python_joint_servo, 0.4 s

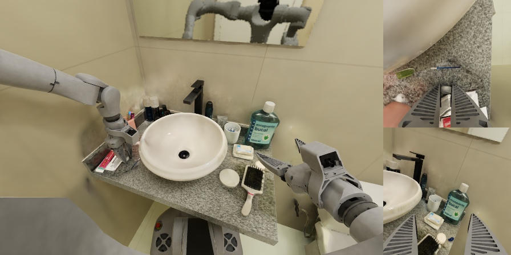R joints -154 17 3 -167 -29 -18 28, 117 -249 228, 93 3 -36, 15 -94 32, 118. L joints -21 52 141 -92 -14 9 -53, 254 335 18, 1 5 -100, -91 40 1, 24. Base. Camera -226 26 594, 78 0 -63, 0 -100 0
right.servo_j([-2.696, 0.291, 0.058, -2.923, -0.514, -0.308, 0.494])
right.gripper.move(0.118)
left.servo_j([-0.375, 0.900, 2.453, -1.607, -0.238, 0.149, -0.917])
left.gripper.move(0.024)
base.move(0.000, 0.000, 0.000)

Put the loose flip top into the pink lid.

left.servo_j([-0.392, 0.907, 2.452, -1.625, -0.238, 0.153, -0.923])
left.gripper.move(0.019)
